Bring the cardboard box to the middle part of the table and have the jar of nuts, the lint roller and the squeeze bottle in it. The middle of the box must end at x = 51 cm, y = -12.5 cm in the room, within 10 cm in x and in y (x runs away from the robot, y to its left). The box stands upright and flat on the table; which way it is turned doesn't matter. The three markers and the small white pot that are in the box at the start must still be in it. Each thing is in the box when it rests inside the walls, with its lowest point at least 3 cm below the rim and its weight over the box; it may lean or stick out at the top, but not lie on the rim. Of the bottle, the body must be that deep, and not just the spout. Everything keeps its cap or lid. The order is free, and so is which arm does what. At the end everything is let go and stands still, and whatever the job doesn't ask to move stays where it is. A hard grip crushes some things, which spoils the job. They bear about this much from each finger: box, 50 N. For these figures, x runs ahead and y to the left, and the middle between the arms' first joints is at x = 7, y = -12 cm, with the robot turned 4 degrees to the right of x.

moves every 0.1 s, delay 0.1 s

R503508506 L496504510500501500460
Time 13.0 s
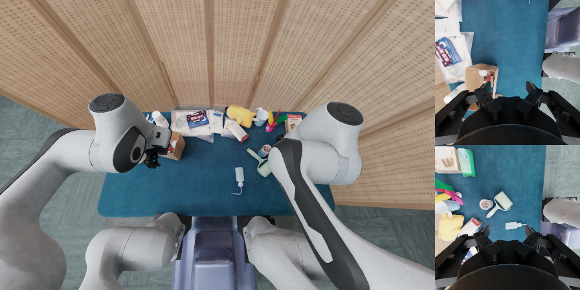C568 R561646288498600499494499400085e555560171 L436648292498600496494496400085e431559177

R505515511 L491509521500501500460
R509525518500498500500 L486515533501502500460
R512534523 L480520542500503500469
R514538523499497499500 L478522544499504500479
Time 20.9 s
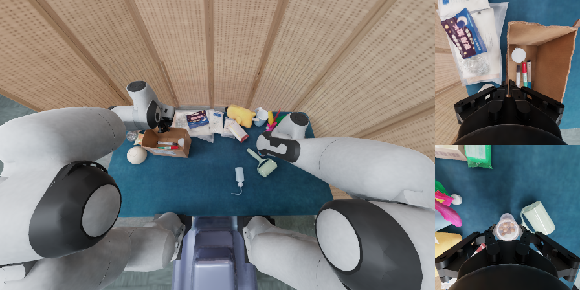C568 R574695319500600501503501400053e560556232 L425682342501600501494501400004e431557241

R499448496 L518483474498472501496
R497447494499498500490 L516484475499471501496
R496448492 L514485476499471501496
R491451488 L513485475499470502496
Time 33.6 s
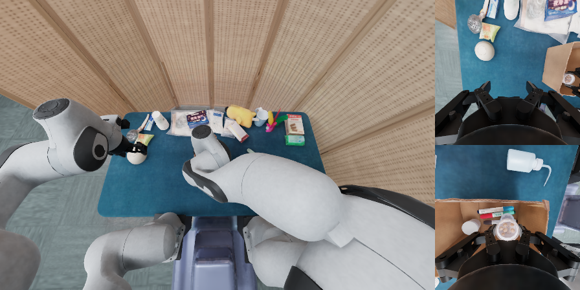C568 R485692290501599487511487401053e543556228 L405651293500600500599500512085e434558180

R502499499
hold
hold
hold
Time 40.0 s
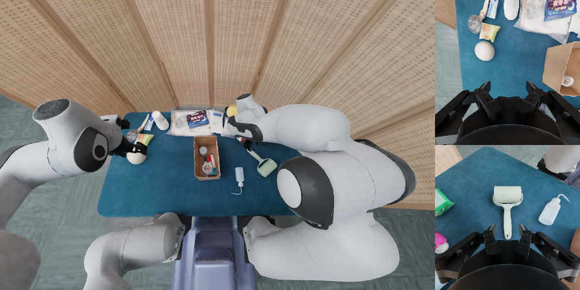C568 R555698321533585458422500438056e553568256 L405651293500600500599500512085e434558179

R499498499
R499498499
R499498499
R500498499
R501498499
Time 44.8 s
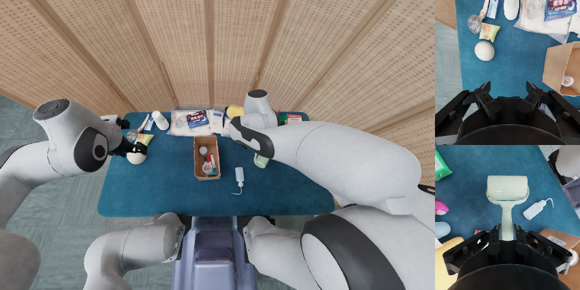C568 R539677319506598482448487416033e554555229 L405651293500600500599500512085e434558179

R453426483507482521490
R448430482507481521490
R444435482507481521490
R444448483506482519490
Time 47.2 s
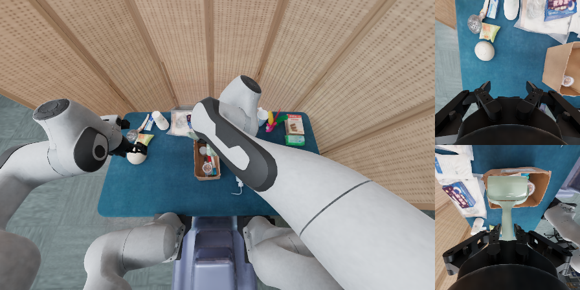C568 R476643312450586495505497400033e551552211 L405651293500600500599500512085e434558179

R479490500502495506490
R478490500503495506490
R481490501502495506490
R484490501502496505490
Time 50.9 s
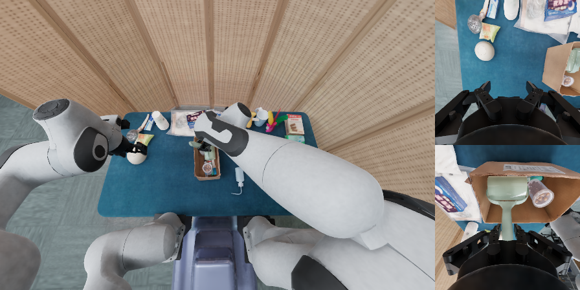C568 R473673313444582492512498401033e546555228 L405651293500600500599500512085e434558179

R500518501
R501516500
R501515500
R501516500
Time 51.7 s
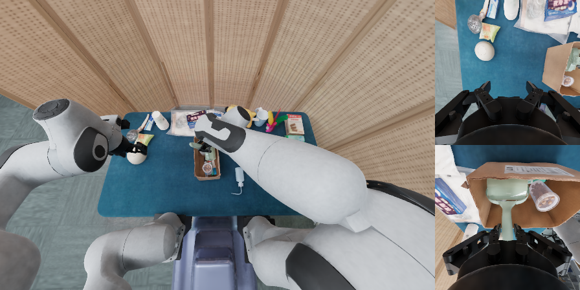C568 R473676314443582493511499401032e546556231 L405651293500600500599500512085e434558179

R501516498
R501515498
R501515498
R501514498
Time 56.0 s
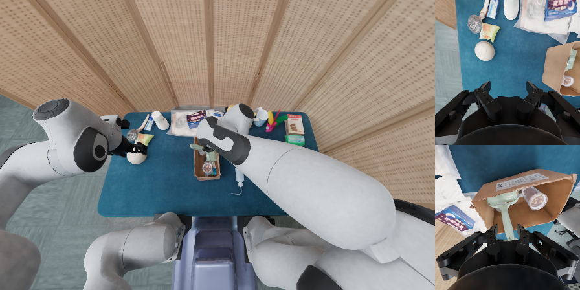C568 R482672314453588498484489402049e548554223 L405651293500600500599500512085e434558179

R548495463491523487505
R549498461491523487500
R537498470495516490500
R536498470495516490500
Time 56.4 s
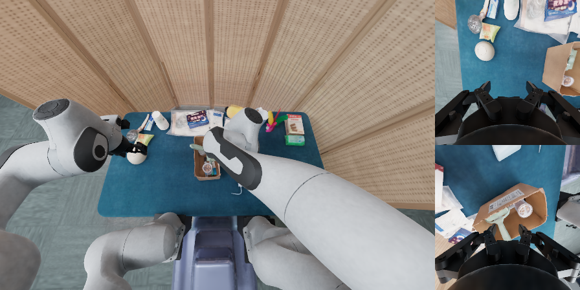C568 R495671304463593497459481411056e551552211 L405651293500600500599500512085e434558179

R537498470494518489500
R530498476496514491500
R533498474495515490500
R536499471495517489500
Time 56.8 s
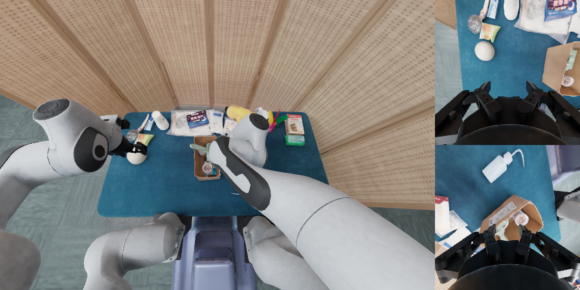C568 R502672298468595496446479419056e552552204 L405651293500600500599500512085e434558179

R530499476496514490500
R532501475496515489500
R534504473495517488500
R537509472493520487500
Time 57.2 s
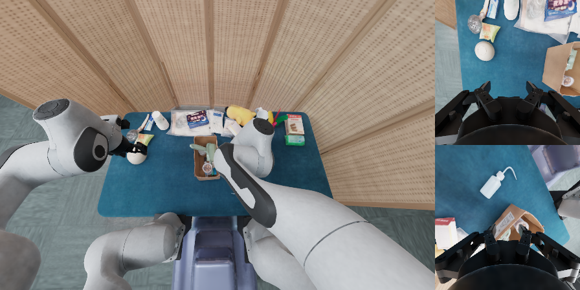C568 R510672292475597494432478430056e552552197 L405651293500600500599500512085e434558179

R539514471493522486500
R537519473493523485500
R535524475493523485500
R532529477492522485500
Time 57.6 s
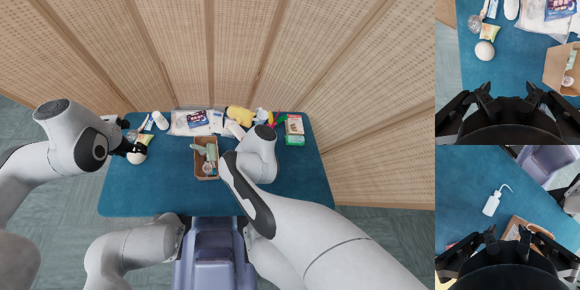C568 R520678283485598488414481452056e550553192 L405651293500600500599500512085e434558179

R529533480492522485500
R525537484492521486500
R521537489493519488500
R516535494495516490500
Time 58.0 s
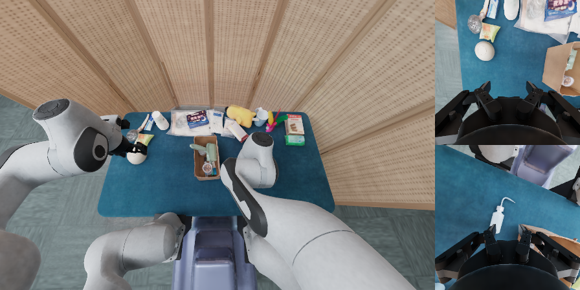C568 R527686277493598482405488471056e548553194 L405651293500600500599500512085e434558179

R513531497496513491500
R510526499497510492500
R508522500498508493500
R506518502499506495500
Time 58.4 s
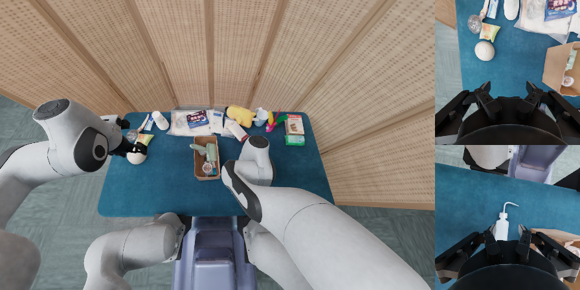C568 R531695274498597476401494487056e547552203 L405651293500600500599500512085e434558179

R505515503500505495500
R505512504501503496500
R504511504501503496500
R504511504501503496500
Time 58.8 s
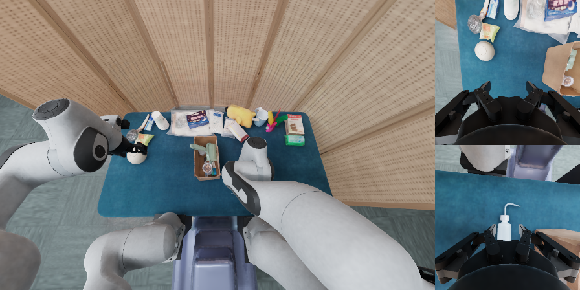C568 R532698273499596474400496492056e547552208 L405651293500600500599500512085e434558179

R505512504500503496500
R504510504501502497500
R503508505
R501505506
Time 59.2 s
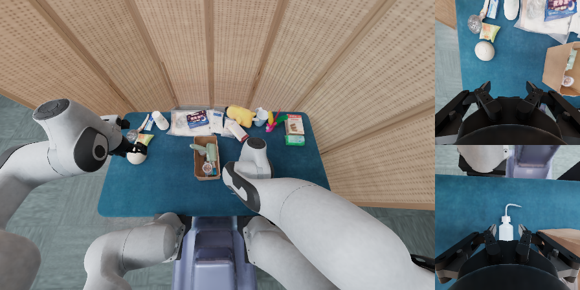C568 R533700272499596472400498496056e548552210 L405651293500600500599500512085e434558179

R501504507502499498500
R501503507502499498500
R501502506
R500502504
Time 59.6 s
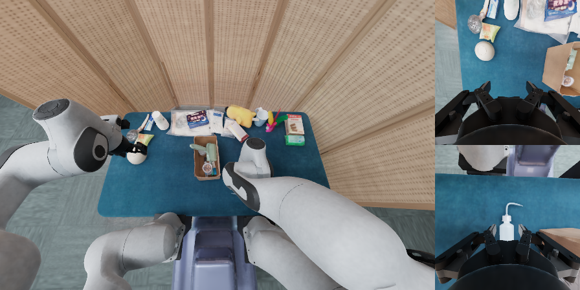C568 R533700273501596473400499496056e547552212 L405651293500600500599500512085e434558179

R499501503
R499500502
hold
hold
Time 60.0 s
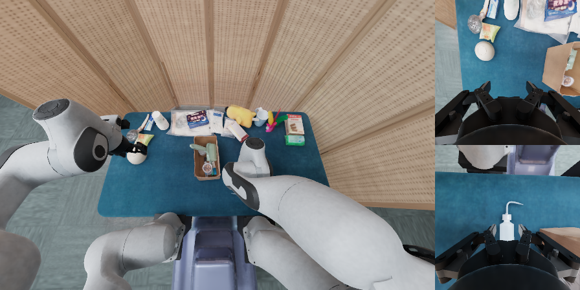C568 R533701274501597474400500495056e548552213 L405651293500600500599500512085e434558179

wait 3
R501511493
R502522488500498500500
R503534482
R504542477
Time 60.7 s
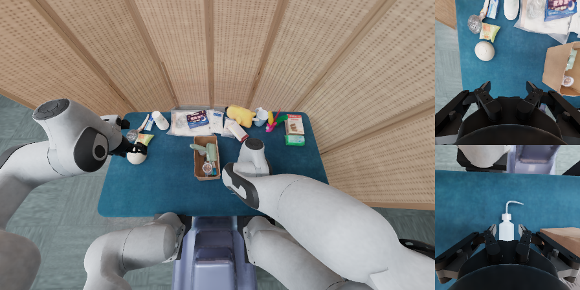C568 R533704273502597475400500494056e548553217 L405651293500600500599500512085e434558179

R503539477
R502534480
R501522486
R501513492
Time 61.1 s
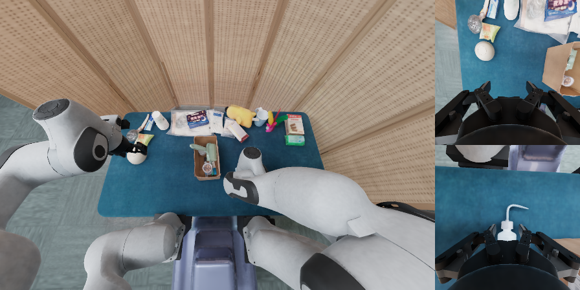C568 R533713268502596474400500493056e550554226 L405651293500600500599500512085e434558179

R502506495500501500460
R503502497501501499460
R503500498501500499460
R503500498501500499460
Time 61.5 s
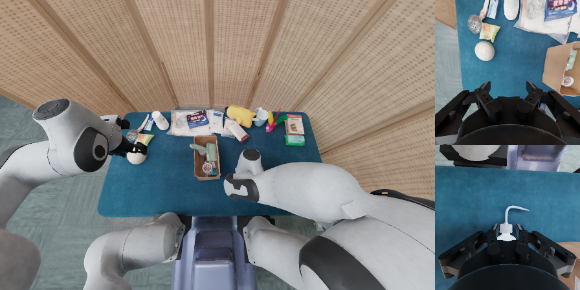C568 R533716267501596473400500494038e551555230 L405651293500600500599500512085e434558179

R503500498501500500467
R503500498501500500472
R503500498501500500472
R503500498500500500472
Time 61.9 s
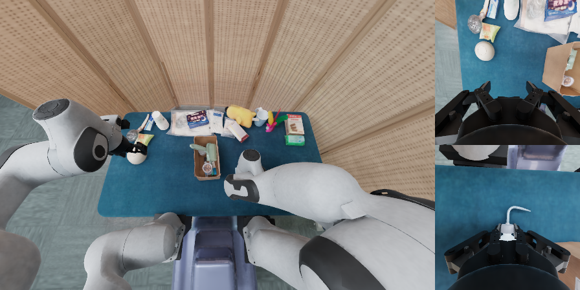C568 R533716267501597474400500494028e551555230 L405651293500600500599500512085e434558179

R502499499
R502499499
R502499499
R502499499
R502485499
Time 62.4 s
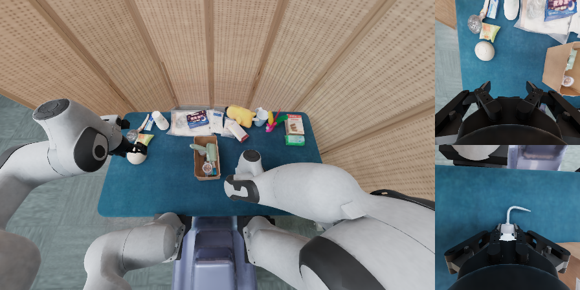C568 R533716266501597474400500494028e551555229 L405651293500600500599500512085e434558179

R501471500
R498448502
R493430505
R483418511499498499490
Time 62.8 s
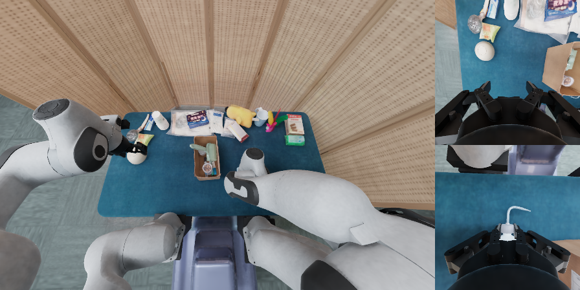C568 R535710266500596472400499496028e549553220 L405651293500600500599500512085e434558179

R476412516498498499490
R479434513
R475437514497500501490
R471438514495501502490
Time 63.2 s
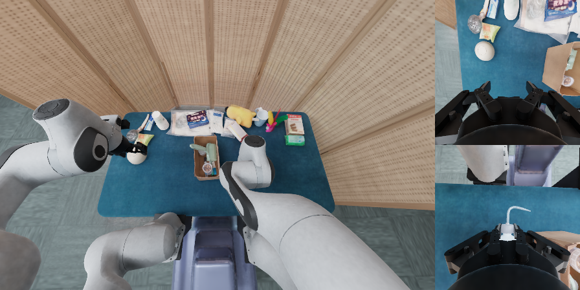C568 R531689270503596471400502494028e545553197 L405651293500600500599500512085e434558179

R460436521493502502490
R451435529492502502490
R448449532492502501490
R448464532492501501490
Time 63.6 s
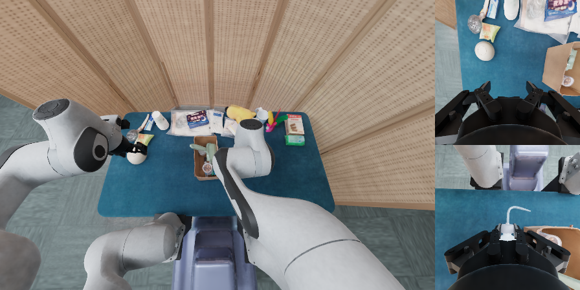C568 R521670277501595468400500496028e544554195 L405651293500600500599500512085e434558179

R450479531491501500490
R461490524491500500490
R461495525491500499490
R459497527491500499490
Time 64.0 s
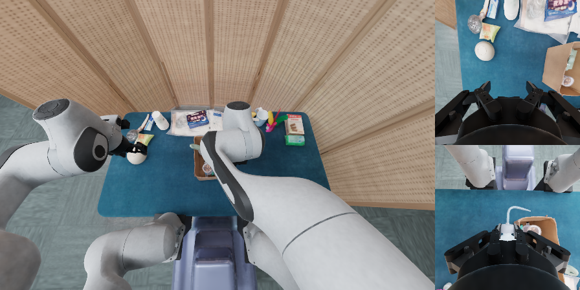C568 R512665283500594465400499497028e545553203 L405651293500600500599500512085e434558179

R455497530492500499490
R460497526493500500490
R463497524493500500490
R467498521493500500490
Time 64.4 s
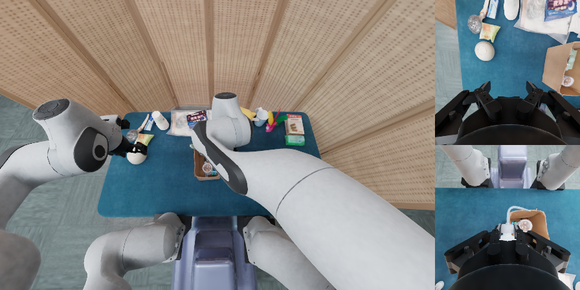C568 R502665290500592461400499498028e546553217 L405651293500600500599500512085e434558179

R469497520494499499490
R471497517494499499490
R473497515495499499490
R478497512495499499490
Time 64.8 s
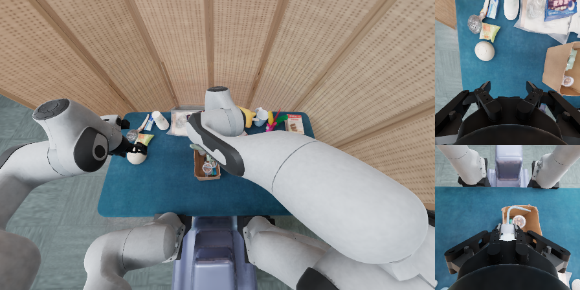C568 R496665295500591459400499499028e547554225 L405651293500600500599500512085e434558179

R481497510495499499490
R483497509496499499490
R483497509496500499490
R483497508496500499490
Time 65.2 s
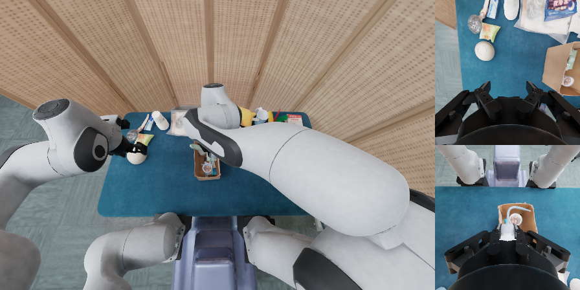C568 R493665297500590457400499499028e548556231 L405651293500600500599500512085e434558179

R483497508496499499490
R485497506497499499490
R488498505497499499490
R490498503497499498490
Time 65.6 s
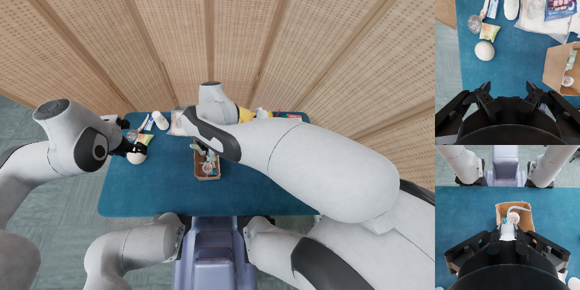C568 R491665299499590457400499499028e548556233 L405651293500600500599500512085e434558179

R491497502497499498490
R491497502497499499490
R491497502
R493498503
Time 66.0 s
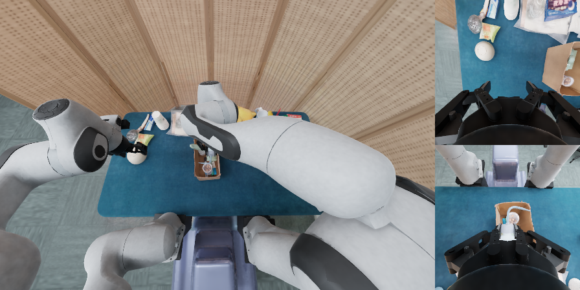C568 R490664299500589455400499499028e548557235 L405651293500600500599500512085e434558179

R495499502
R497500501
hold
hold
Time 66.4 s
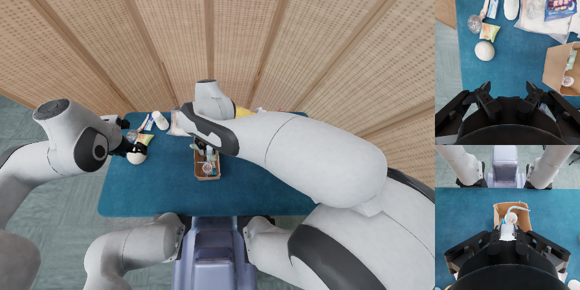C568 R488664299500589454400500498028e548558237 L405651293500600500599500512085e434558179

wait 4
R502499499
R502499499
R502499499
R502499499
R502499499
R502499499
hold
R502500499
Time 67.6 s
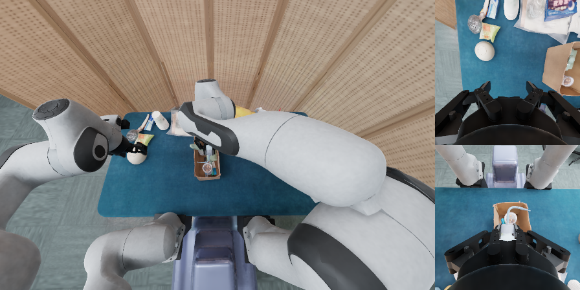C568 R488664299500589454400500498028e548558237 L405651293500600500599500512085e434558179

R502501499
R502502499
R501502499
hold
hold
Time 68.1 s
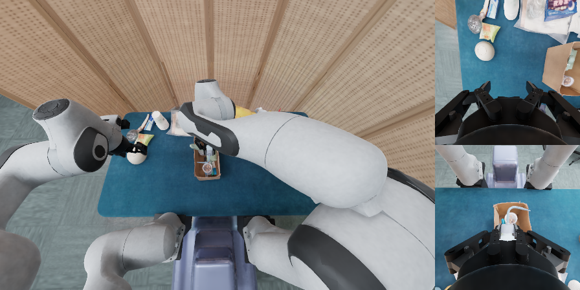C568 R488664299501589454400500498028e548558237 L405651293500600500599500512085e434558179

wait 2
R500511502
R499521502
R498535503
R496542504
R494540505
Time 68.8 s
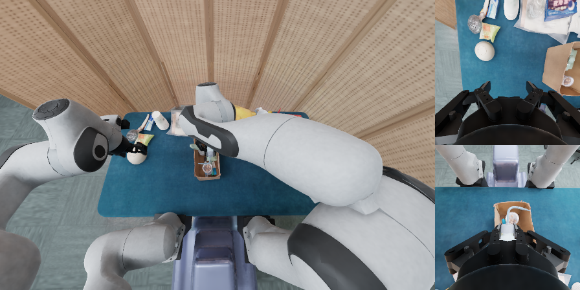C568 R489668299501589454400500498028e548558238 L405651293500600500599500512085e434558179

R493537505
R492532506e492510519
R492525506e491508514
R492522505
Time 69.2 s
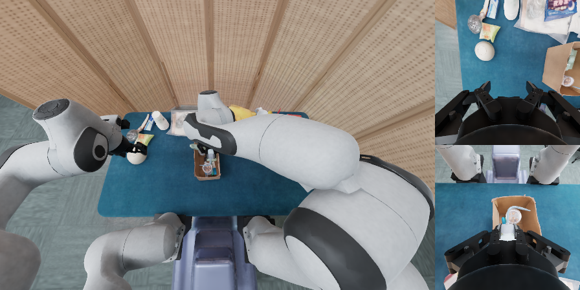C568 R490678299502589454400501498028e547560242 L405651293500600500599500512085e434558179

R491519504
R492518504
R493516504
R494517504
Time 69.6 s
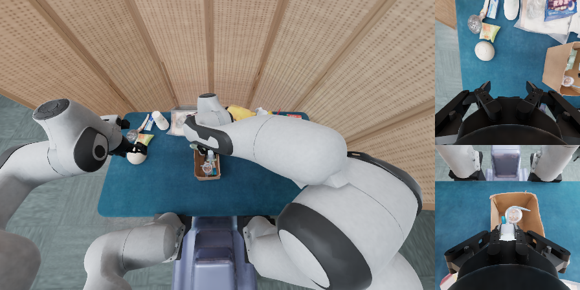C568 R489681299502589454400501498028e546561244 L405651293500600500599500512085e434558179

R494517504e491506508
R494518504e489506508
R492516503
R490513502
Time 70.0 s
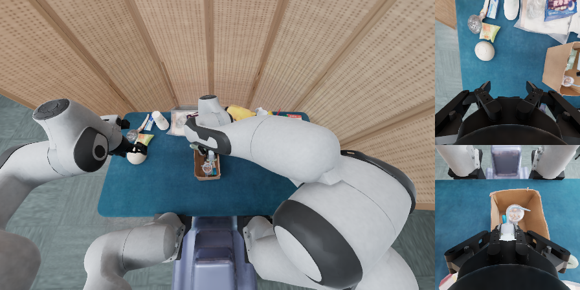C568 R490683299503589454400502498028e545562244 L405651293500600500599500512085e434558179

R490510502
R491509502
R492508502500500503490
R491508502500500503490
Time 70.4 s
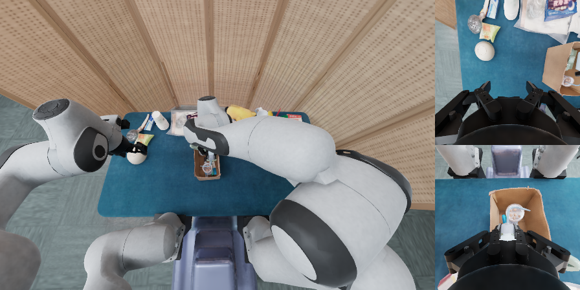C568 R490684299503589455400502498028e544562245 L405651293500600500599500512085e434558179

R492507501
R495505501
R497503501
R499500502
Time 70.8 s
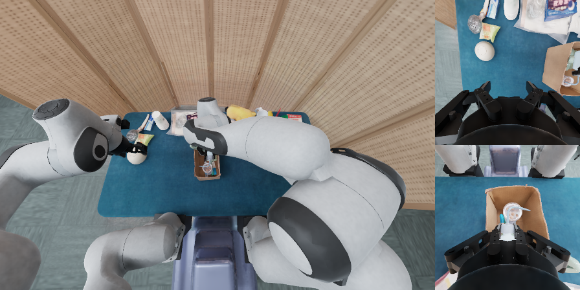C568 R488687299501589455400500498028e543563246 L405651293500600500599500512085e434558179

R499499502
R499498502
R499498501
R499498501
R499498501
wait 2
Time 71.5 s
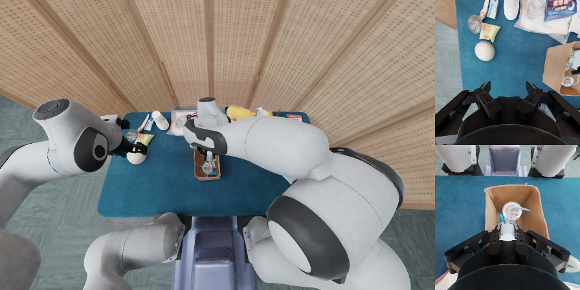C568 R487687300501589455400500498028e543563246 L405651293500600500599500512085e434558179

hold
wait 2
R501499499499500500514
R501499499499500500512
R501499499499500500512
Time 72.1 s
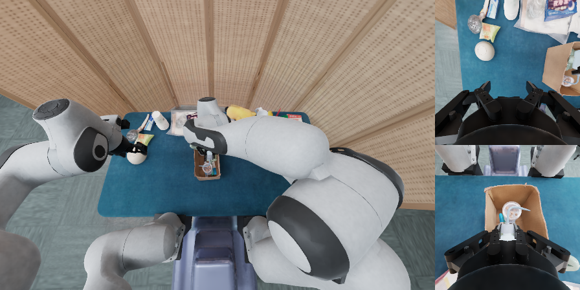C568 R487687300501589455400500498035e543563246 L405651293500600500599500512085e434558179

R501499499499500500505
hold
hold
hold
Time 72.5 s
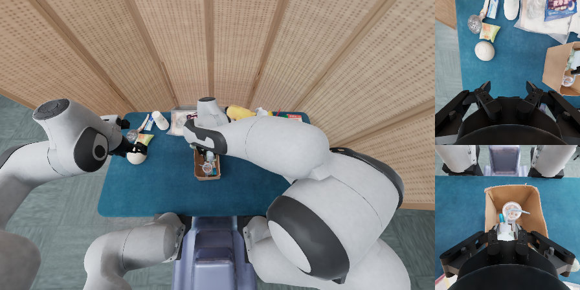C568 R487686300501589455400500498040e543563246 L405651293500600500599500512085e434558179

hold
hold
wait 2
R501486500
R500471500
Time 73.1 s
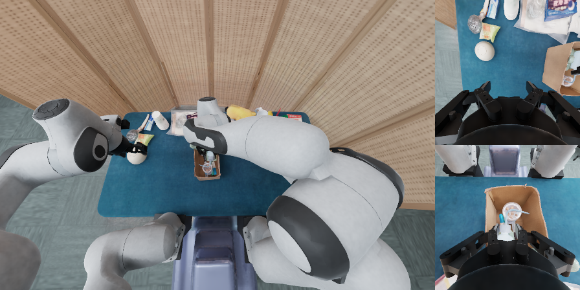C568 R487686300501589454400500498040e543563246 L405651293500600500599500512085e434558179

R505448500
R511430499
R532430496
R550437493
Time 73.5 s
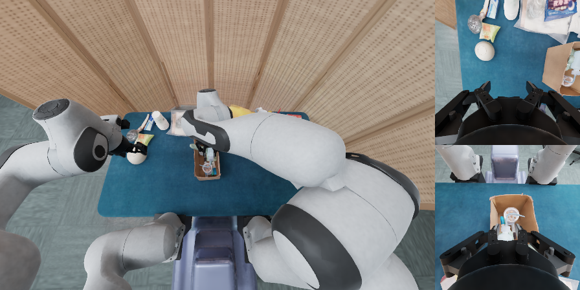C568 R489674300501588452400499498040e544560241 L405651293500600500599500512085e434558179

R559455490503501499540
R559472488502501499540
R556483485502501499540
R542492484501500499533
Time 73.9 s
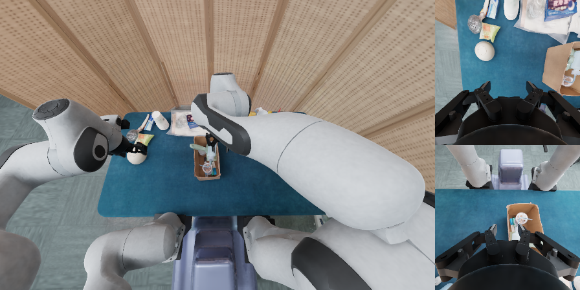C568 R503658301500588453400499498056e548555230 L405651293500600500599500512085e434558179

R537494485502500499524
R533494486502499499516
R532494487502499498507
R530494489
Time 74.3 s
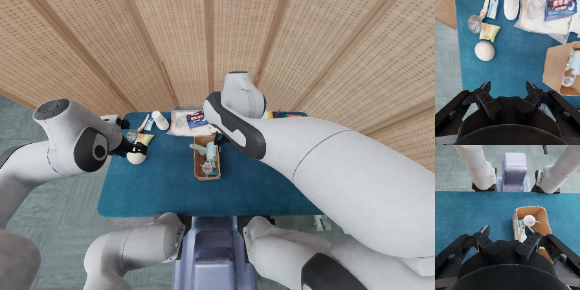C568 R513656299499588453400498499085e550554225 L405651293500600500599500512085e434558179

R527495490502500498500
R523497491502499497500
R521498491502499497500
R519499492503499497500
